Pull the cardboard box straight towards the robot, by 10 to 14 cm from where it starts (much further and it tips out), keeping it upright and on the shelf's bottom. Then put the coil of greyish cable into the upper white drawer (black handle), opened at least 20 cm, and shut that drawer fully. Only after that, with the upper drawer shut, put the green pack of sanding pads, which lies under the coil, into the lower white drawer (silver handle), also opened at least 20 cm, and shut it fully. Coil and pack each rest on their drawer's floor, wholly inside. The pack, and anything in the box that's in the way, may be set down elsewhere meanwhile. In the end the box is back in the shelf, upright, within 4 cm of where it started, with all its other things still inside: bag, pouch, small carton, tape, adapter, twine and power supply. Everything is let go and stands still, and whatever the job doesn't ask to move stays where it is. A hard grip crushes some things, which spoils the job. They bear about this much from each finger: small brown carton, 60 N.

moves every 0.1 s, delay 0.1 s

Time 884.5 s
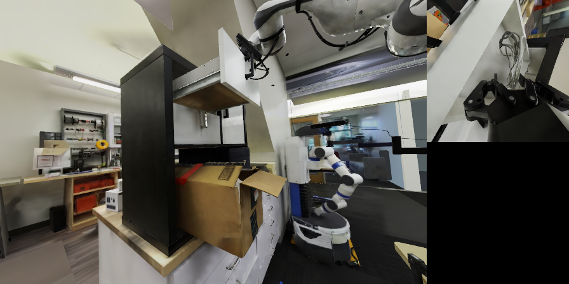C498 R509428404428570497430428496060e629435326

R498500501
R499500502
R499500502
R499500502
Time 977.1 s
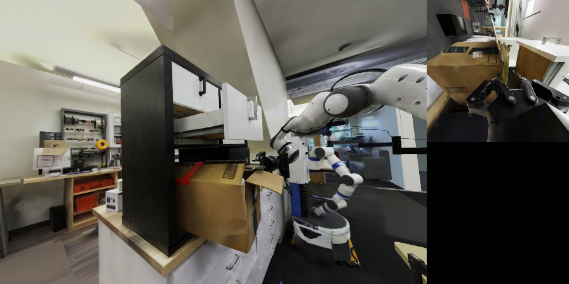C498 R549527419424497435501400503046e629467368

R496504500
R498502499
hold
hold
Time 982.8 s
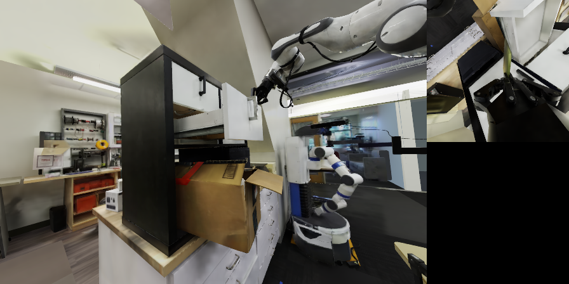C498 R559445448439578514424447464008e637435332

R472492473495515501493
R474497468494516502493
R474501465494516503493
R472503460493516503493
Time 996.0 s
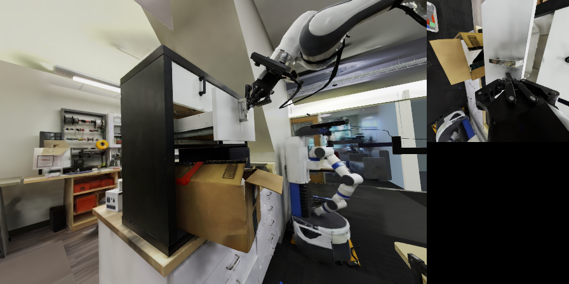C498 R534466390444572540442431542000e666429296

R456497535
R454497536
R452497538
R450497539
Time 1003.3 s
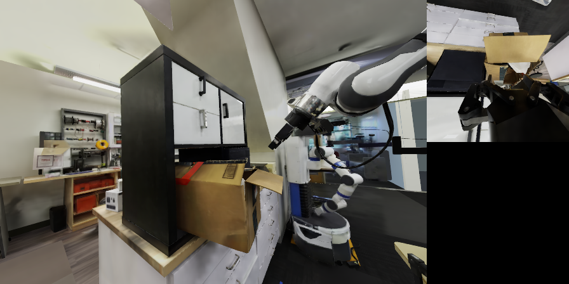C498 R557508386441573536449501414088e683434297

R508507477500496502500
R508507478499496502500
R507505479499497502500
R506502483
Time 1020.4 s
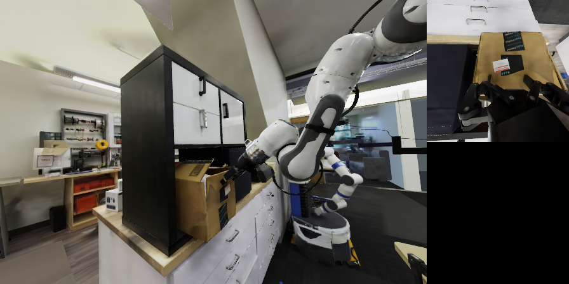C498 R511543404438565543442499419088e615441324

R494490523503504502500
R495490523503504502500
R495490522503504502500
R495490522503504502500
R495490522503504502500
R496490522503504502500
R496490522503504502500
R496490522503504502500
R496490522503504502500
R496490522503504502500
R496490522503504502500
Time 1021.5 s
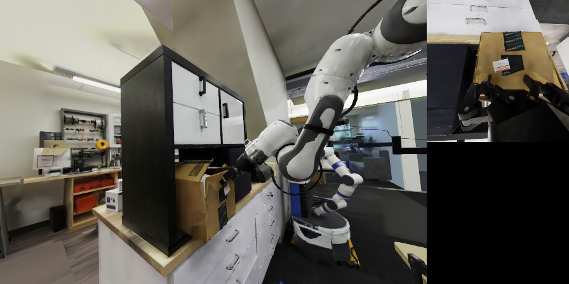C498 R511543404438565544442499419088e615441324

R500500500500500500500
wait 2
R501499502
R502498503
R502498504
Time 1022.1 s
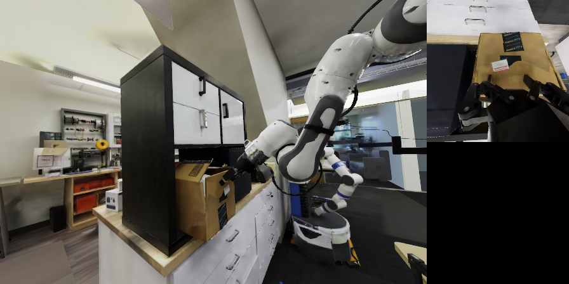C498 R510543404438565543442499418088e615441324

R502498504
R502498504
R502497504
R501497503
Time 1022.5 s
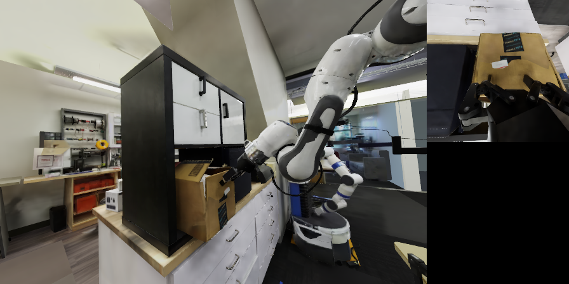C498 R510543404438565543442499418088e615441324

R502498503
R502498503
R502498502
R501498502
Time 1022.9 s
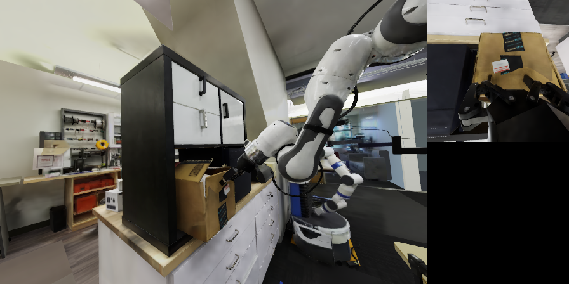C498 R510543404438565543442499419088e615441324

R501498502
R501498501
R511491494
R522484487
R531476479499500498500
R537469470497500496500
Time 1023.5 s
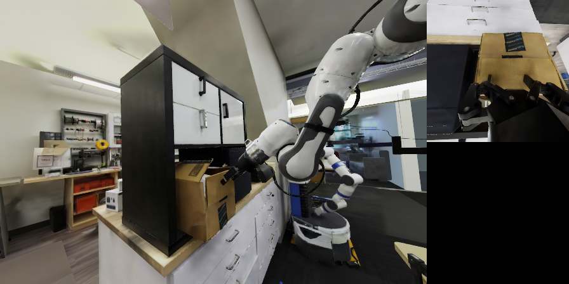C498 R513542404438565544441500419088e617439323

R541463462493499491500
R542460455489498486500
R544458451486498482500
R545457448484497481500
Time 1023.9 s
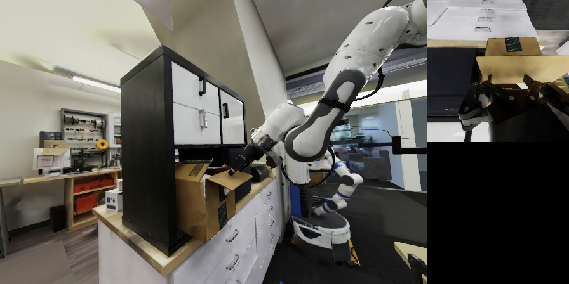C498 R522531400446572542440501420088e632433317

R545458448484497480500
R542459451484496480500
R527472464489497486500
R512484477494497492500
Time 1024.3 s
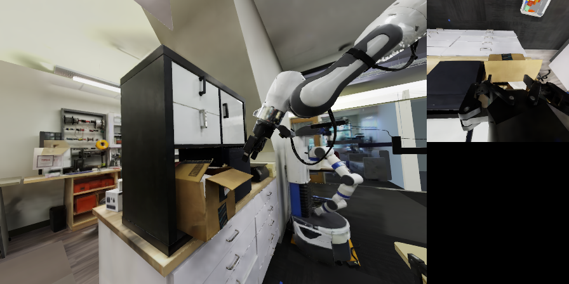C498 R535518388461588529440500420088e654429311

R502499487498498496500
R498507491499498497500
R497508492499498498500
R497508493
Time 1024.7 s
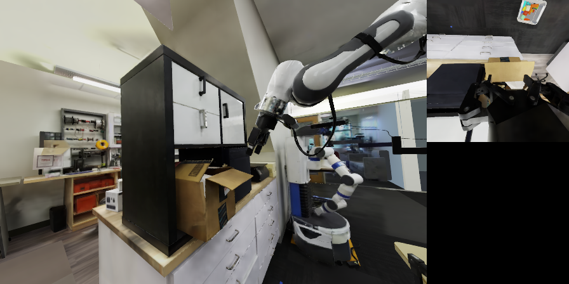C498 R538514385464590525441499419088e660429310

R497507495
R499506498
R500504500
R500502501
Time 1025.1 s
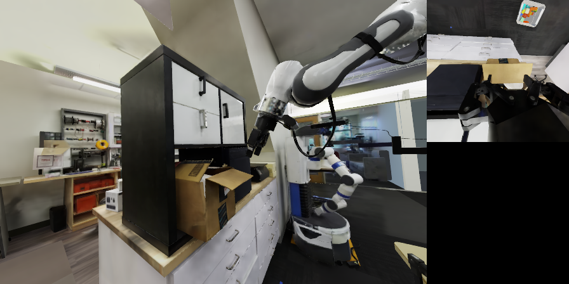C498 R537516383465590524442500418088e659429310

hold
R501499502
R500499501
R500498501
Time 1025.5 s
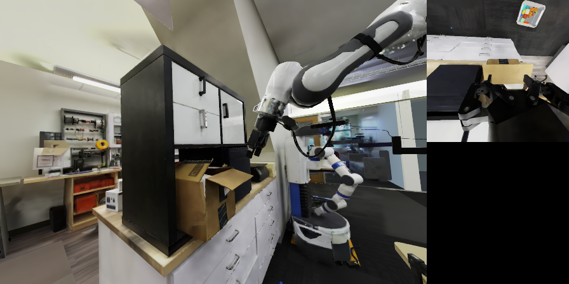C498 R537516383465591524442500418088e658429310

hold
R499498500
R499498500
R499498500
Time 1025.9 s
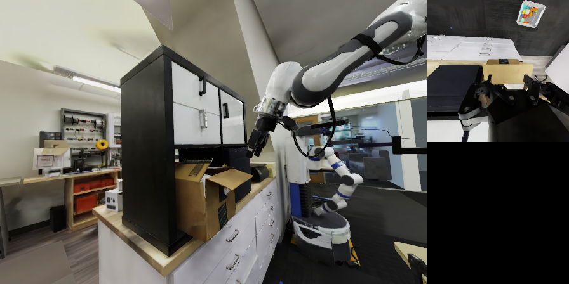C498 R537516384465591524442500418088e658429310

R500498500
hold
hold
hold
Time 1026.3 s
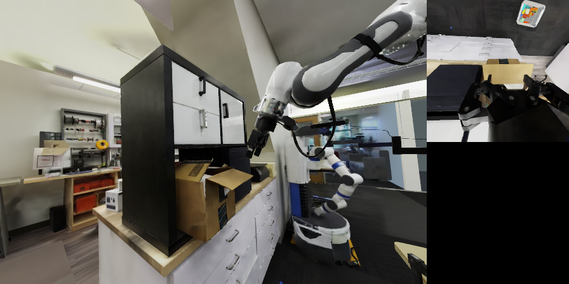C498 R537516384465590524442500418088e658429310

hold
hold
hold
hold
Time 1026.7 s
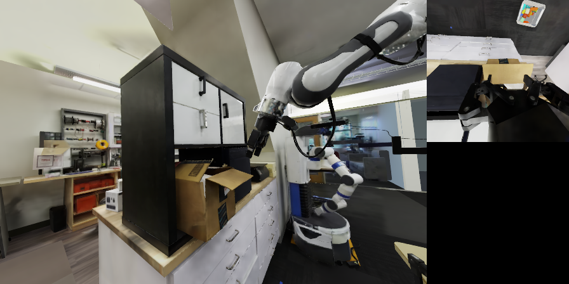C498 R537516384465590524442500418088e658429310

done
